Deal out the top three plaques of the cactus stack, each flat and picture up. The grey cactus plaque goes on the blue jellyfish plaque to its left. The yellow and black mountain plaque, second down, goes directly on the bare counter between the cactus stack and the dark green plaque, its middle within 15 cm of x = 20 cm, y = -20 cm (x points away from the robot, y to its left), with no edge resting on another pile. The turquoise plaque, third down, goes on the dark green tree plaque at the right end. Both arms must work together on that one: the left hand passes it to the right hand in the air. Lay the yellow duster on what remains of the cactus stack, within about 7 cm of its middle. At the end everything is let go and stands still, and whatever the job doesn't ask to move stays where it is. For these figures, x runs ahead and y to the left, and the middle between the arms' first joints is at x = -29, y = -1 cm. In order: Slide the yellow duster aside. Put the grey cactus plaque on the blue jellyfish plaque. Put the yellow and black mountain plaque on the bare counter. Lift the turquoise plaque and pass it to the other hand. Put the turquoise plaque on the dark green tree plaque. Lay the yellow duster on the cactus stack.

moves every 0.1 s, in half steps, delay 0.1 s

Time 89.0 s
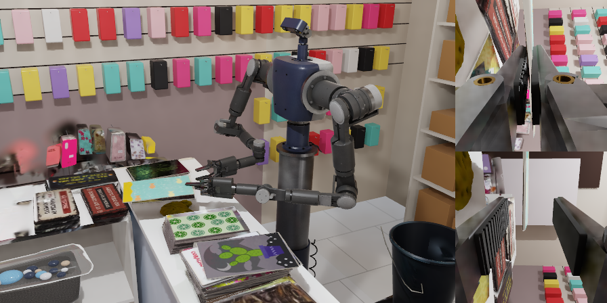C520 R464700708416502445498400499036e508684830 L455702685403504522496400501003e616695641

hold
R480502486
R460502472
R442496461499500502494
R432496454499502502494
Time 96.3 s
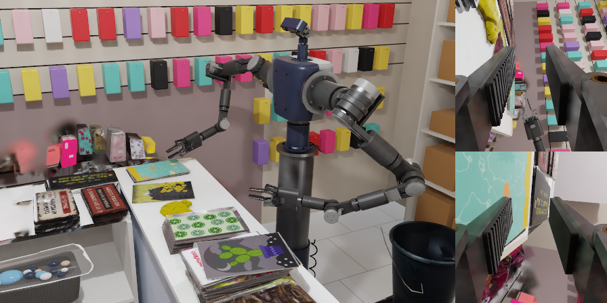C520 R412713804420526446480403483031e491620887 L523705675404496526504400499024e673673626

R432484365493520502505
R440486361494520500500
R467498352500514489500
R494512348504508478500
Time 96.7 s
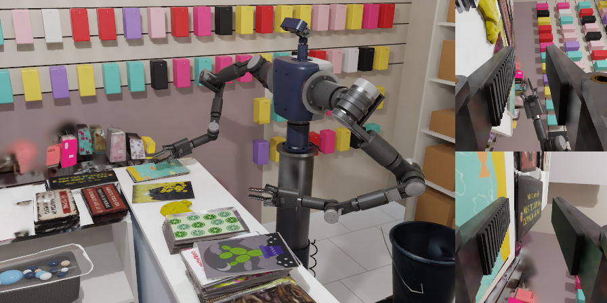C520 R401713778413529459475404486034e479632872 L523705675404496526504400499024e673673626

R508510346506506474505e425520388
R516516348509506471505e425512373
R518514342509504471506
R519514344509504471500
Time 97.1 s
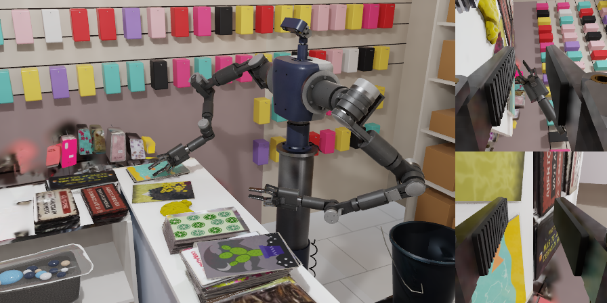C520 R404719750420550467454413480038e466636849 L523705675404496526504400499024e673673626

R530508355519484473505
R543504366526464471500
R540490408530450477500
R540482436530440484500
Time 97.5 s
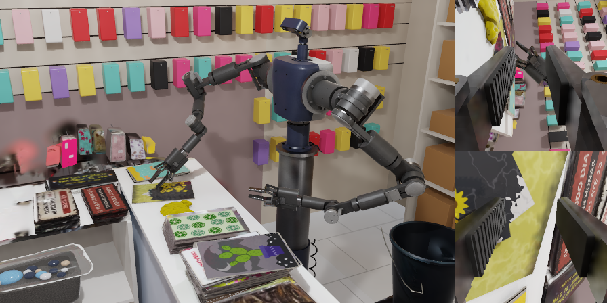C520 R414722723441572463446431453041e456628830 L523705675404496526504400499024e673673626

R534482455529438485500
R537482454530438484500
R537482454532440484500
R538482452530438484500
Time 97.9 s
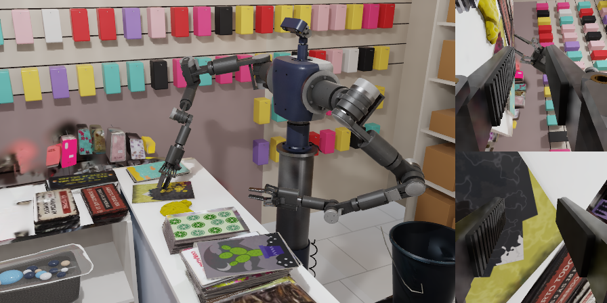C520 R424720715471587461470453417041e451612821 L523705675404496526504400499024e673673626

R541486449531438482500
R545488449531438482500
R549502444525446484500
R545518449523454485500
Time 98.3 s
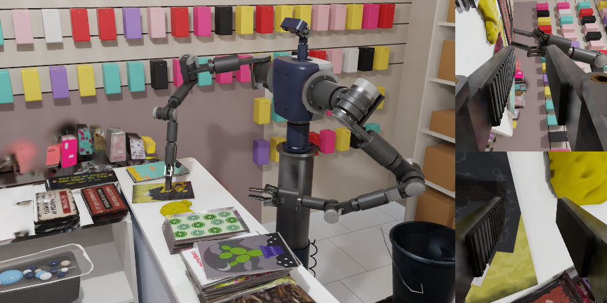C520 R432719706497597475509475403041e451610804 L523705675404496526504400499024e673673626

R533536464514474491500
R521548474503496497500
R513540488e509536488
R510526495
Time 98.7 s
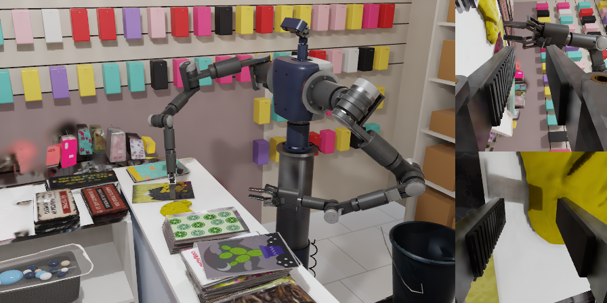C520 R437727701503598481519481404041e454615791 L523705675404496526504400499024e673673626

R506512496
R502504501
hold
hold
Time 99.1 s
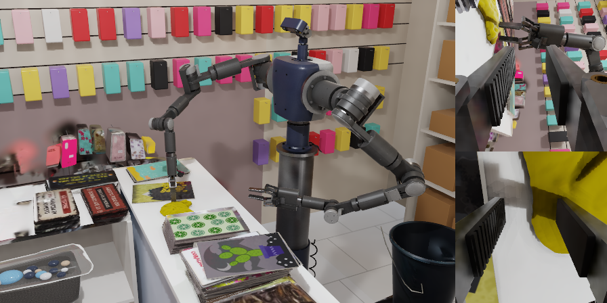C520 R437728701504598482518481404041e454618791 L523705675404496526504400499024e673673626

R501502498
R501504498
R500504500
R500506500
R500506500
R502506501
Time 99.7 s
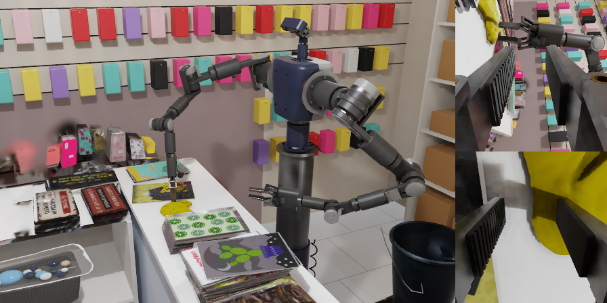C520 R437729701504598481518481404041e455619791 L523705675404496526504400499024e673673626

R500504500
R500506500
R500500500
R500500500
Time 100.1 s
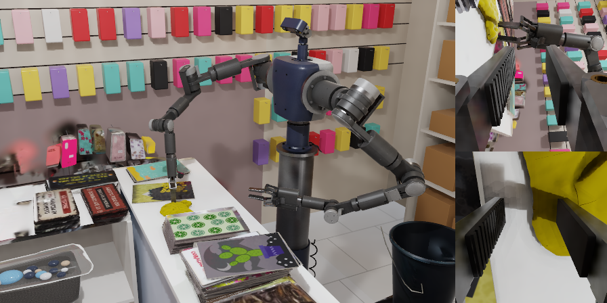C520 R437729701504598481518481404041e455619791 L523705675404496526504400499024e673673626

hold
hold
R500498500500500500483
R500496500500500500483
R499500502500500500474
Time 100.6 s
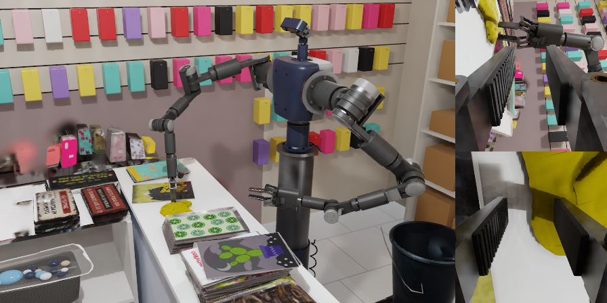C520 R437729700504598481518480404022e455619791 L523705675404496526504400499024e673673626

R499500502500500500488
R500500500500500500482
R500500500500500500491
R500500500500500500492
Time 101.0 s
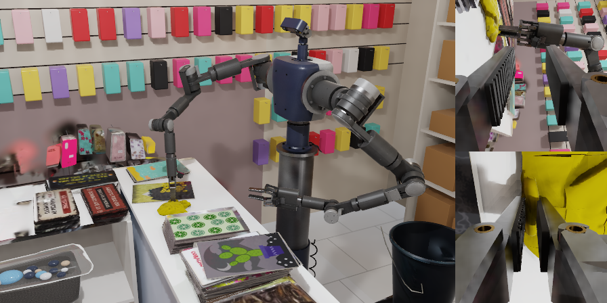C520 R437729700504598480518480404009e455619791 L523705675404496526504400499024e673673626

R500500500500500500492
R499484497500500500492
R500468496
R499444491
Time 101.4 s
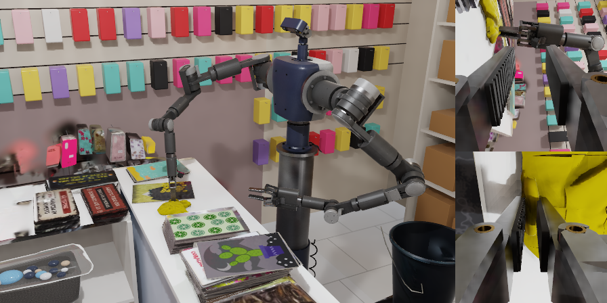C520 R437727701504598482518481404009e454617791 L523705675404496526504400499024e673673626

R499426487497502501492
R503402486495508502492
R509386488493514502492
R508380490491516501492e488452536
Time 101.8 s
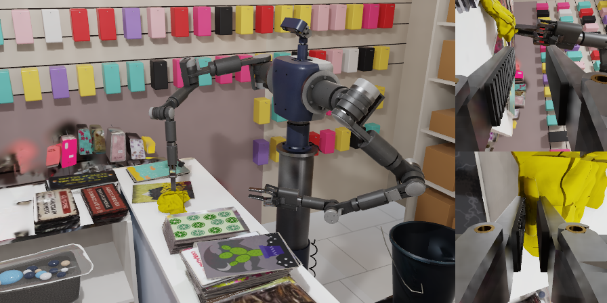C520 R439709699502598479512479403009e452608794 L523705675404496526504400499024e673673626

R509378493490518503492e489456539
R509410493492512503492
R504440495495506502492
R501472498
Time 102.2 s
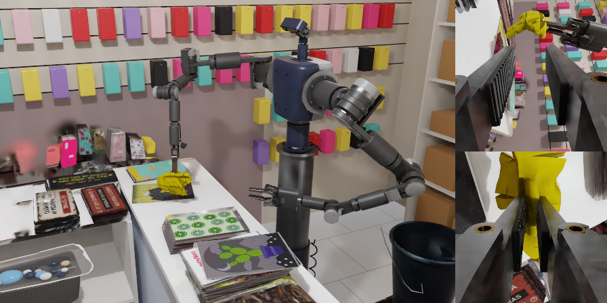C520 R441690697499596474503474404009e451600799 L523705675404496526504400499024e673673626

R500492500
hold
hold
hold
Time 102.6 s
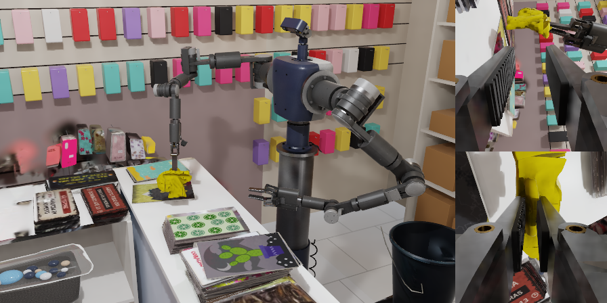C520 R441689698499596474502474404009e451599800 L523705675404496526504400499024e673673626

hold
hold
hold
hold
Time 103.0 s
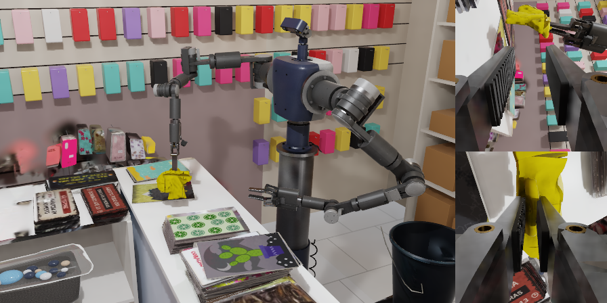C520 R441689698499596474502474404008e451599800 L523705675404496526504400499024e673673626

hold
hold
hold
hold
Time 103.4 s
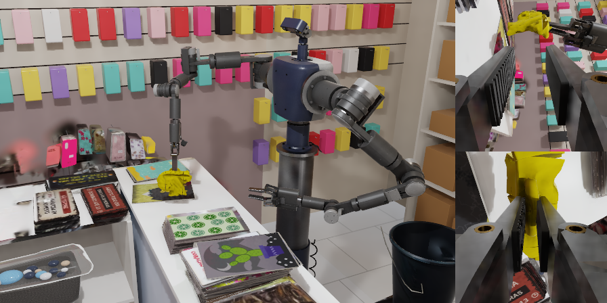C520 R441689698499596474502474404008e451599800 L523705675404496526504400499024e673673626

hold
hold
hold
hold
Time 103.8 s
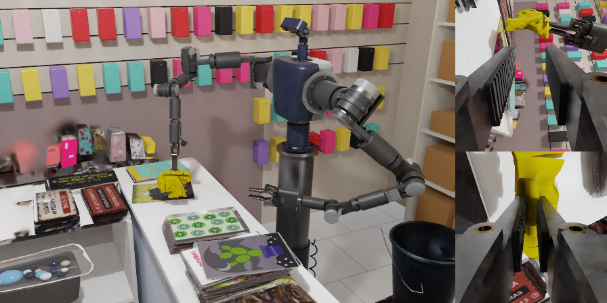C520 R441689698499596474502474404008e451599800 L523705675404496526504400499024e673673626

hold
hold
hold
hold
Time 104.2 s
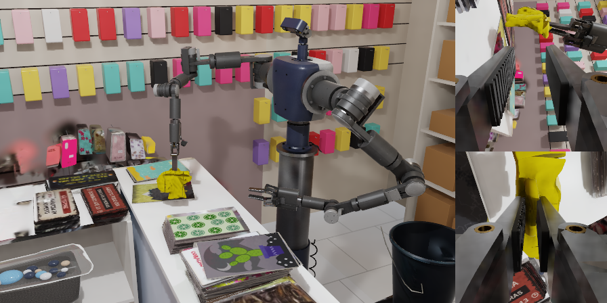C520 R441689698499596474502474404008e451599800 L523705675404496526504400499024e673673626

hold
hold
hold
hold
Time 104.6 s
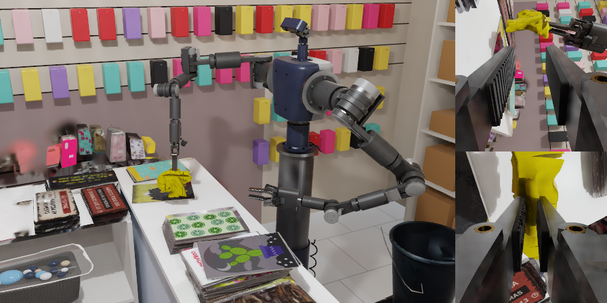C520 R441689698499596474502474404008e451599800 L523705675404496526504400499024e673673626

hold
hold
hold
hold
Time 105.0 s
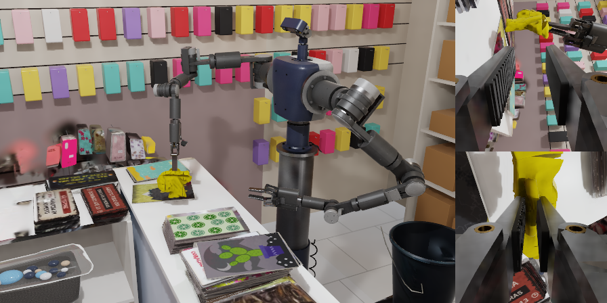C520 R441689698499596474502474404008e451599800 L523705675404496526504400499024e673673626

hold
hold
hold
hold
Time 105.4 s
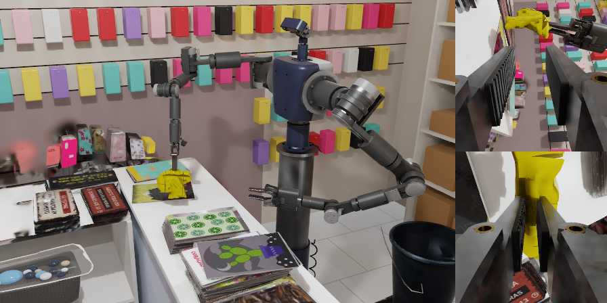C520 R441689698499596474502474404008e451599799 L523705675404496526504400499024e673673626

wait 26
R511496476496504500492
R521492450491508501492
R540486417484512502492
R552482392480518503492
R560482384480516503492e516522436
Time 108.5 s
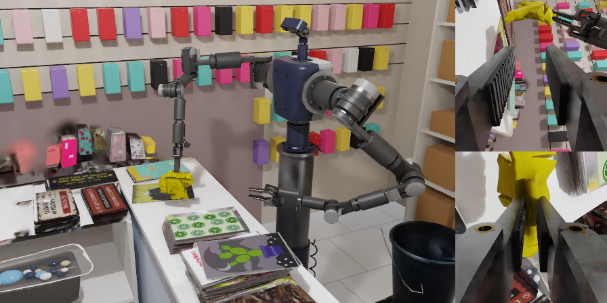C520 R447686682494593464491463407008e452600793 L523705675404496526504400499024e673673626

R560482384481516504492e520528431
R567484382480516501492
R567484382480516503492
R569492392481514504492
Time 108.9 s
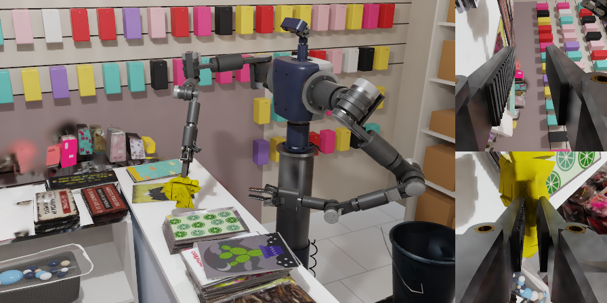C520 R458682658485586452480449416008e457603779 L523705675404496526504400499024e673673626

R575498400484510502492
R578506408489508502492e545538421
R581510411490508503492e554546420
R581528435490508498492
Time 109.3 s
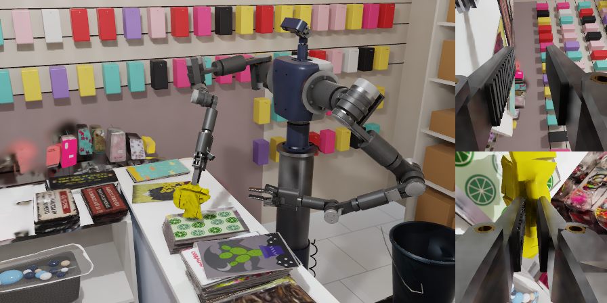C520 R472683638478581445474441424008e465608764 L523705675404496526504400499024e673673626

R573546460492504499492
R547558501
R532566529
R517564539e494558528
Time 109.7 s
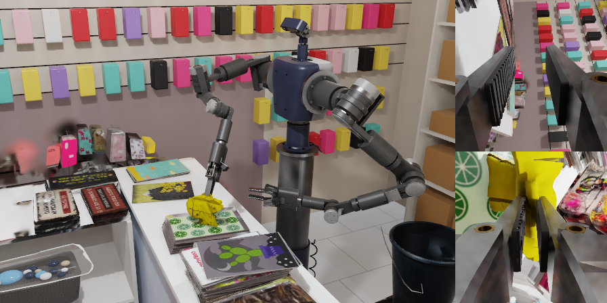C520 R482693636477578442472438427008e469617759 L523705675404496526504400499024e673673626

R514558537e496560528
R516554536
R513550533
R510538525
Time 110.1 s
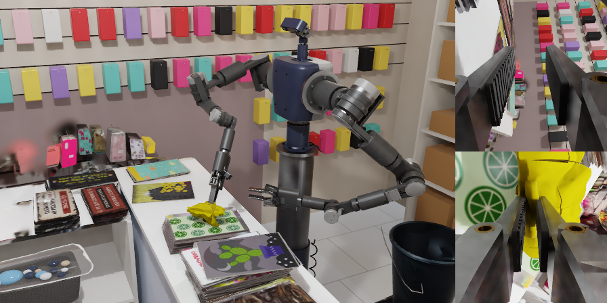C520 R484704643477578442472438427008e469626764 L523705675404496526504400499024e673673626

R506526517e503532514
R503510508e503524508
R503506503
hold
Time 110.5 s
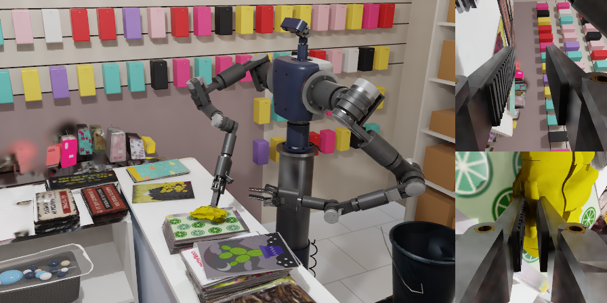C520 R486708646478579443472439426008e469630766 L523705675404496526504400499024e673673626

hold
hold
hold
R500500500500500500514
R500502500500500500507
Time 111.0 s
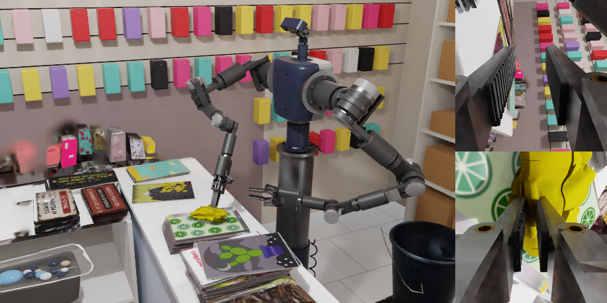C520 R486708646478579443472439426009e469630766 L523705675404496526504400499024e673673626

R500500500500500500506
hold
hold
hold
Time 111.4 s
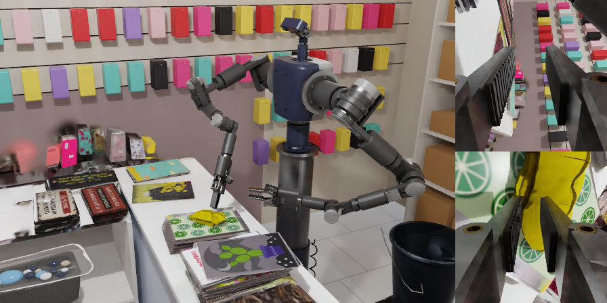C520 R486708646478579443472439426015e469630766 L523705675404496526504400499024e673673626

R499500502500500500510
R500500500500500500510
R500500500500500500507
hold
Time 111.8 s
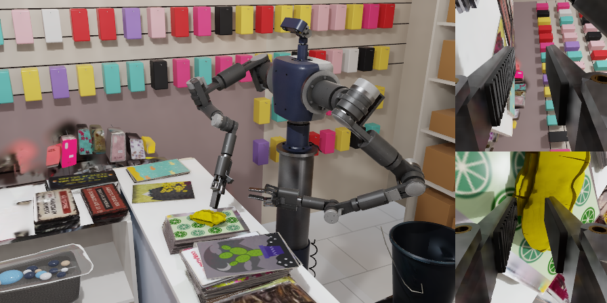C520 R486708646478579443472439426023e468629766 L523705675404496526504400499024e673673626

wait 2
R500486504500500500506
R503470508500500500506
R499450519500500500512
R495436530500500500510
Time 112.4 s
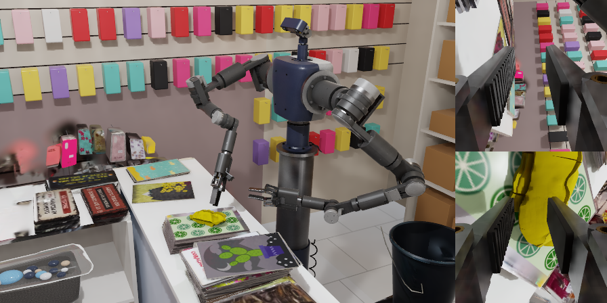C520 R486703648478579443472439426029e466627769 L523705675404496526504400499024e673673626

R471432559499500502511e461478556
R451434582499500502507e451478584
R439446592500502500508
R435450591500502500506
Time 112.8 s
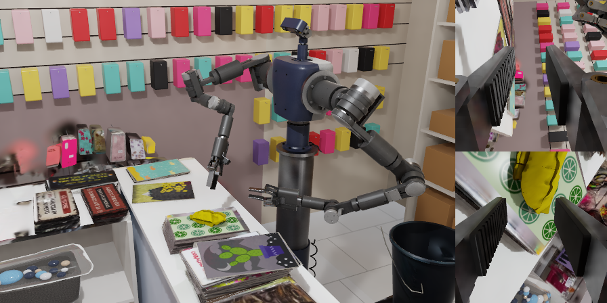C520 R480690663478579443472439426040e459621780 L523705675404496526504400499024e673673626

R451464567499502502506
R464476544
R486490520
R493496506
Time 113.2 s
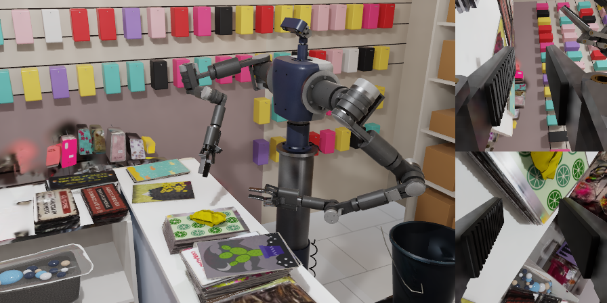C520 R472685673477579443472439426044e454617792 L523705675404496526504400499024e673673626

hold
hold
hold
hold
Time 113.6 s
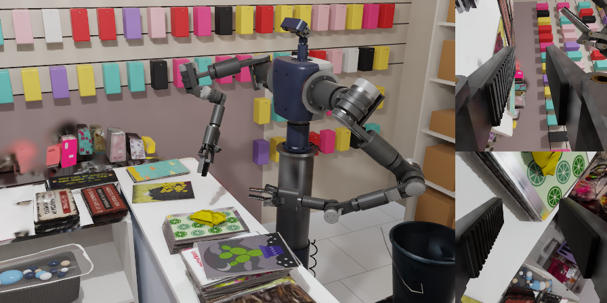C520 R472685673477579443472439426044e454616793 L523705675404496526504400499024e673673626

hold
hold
hold
hold
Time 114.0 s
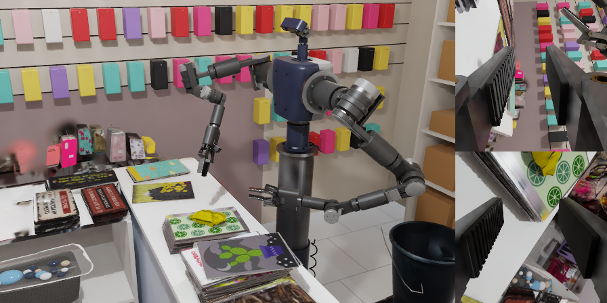C520 R472684673477579443472439426044e454616793 L523705675404496526504400499024e673673626

hold
hold
hold
hold
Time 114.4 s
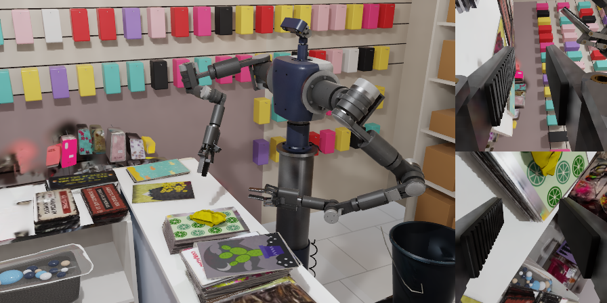C520 R472684673477579443472439426044e454616793 L523705675404496526504400499024e673673626

done
